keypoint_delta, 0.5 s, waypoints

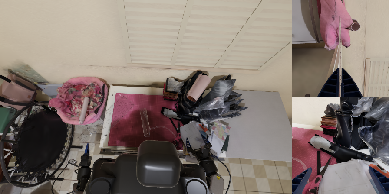R 354 1051 166, -20 28 94, 98 -3 21, 102. L -423 1157 125, -3 2 100, 2 -100 2, 3. Camera 1173, 1 91 42, 100 -1 0

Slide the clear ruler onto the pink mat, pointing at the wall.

L561493482462507496462497496
